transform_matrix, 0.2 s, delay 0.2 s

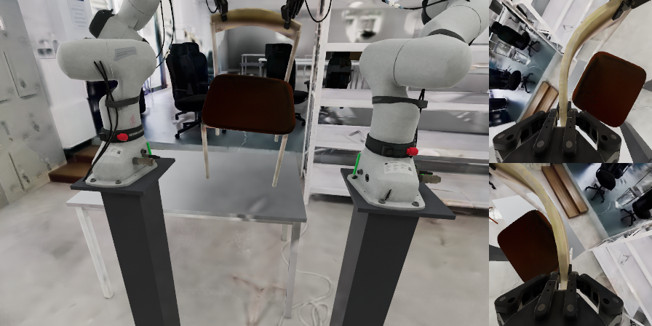R 484 -101 1535, 46 17 -87, 79 -52 32, 17. L 462 164 1566, 57 -7 -82, -74 -48 -47, 18. Camera -756 -96 1476, 90 13 -42, 14 -99 0
right matrix: 0.396 0.792 0.465 0.484 0.837 -0.520 0.173 -0.101 0.379 0.320 -0.868 1.535; gripper: 0.017
left matrix: 0.361 -0.741 0.566 0.462 -0.874 -0.480 -0.070 0.164 0.324 -0.470 -0.821 1.566; gripper: 0.018

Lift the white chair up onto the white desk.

right matrix: 0.389 0.736 0.555 0.611 0.837 -0.534 0.122 -0.085 0.386 0.417 -0.823 1.581; gripper: 0.000
left matrix: 0.355 -0.725 0.590 0.609 -0.864 -0.495 -0.088 0.176 0.356 -0.479 -0.802 1.583; gripper: 0.000
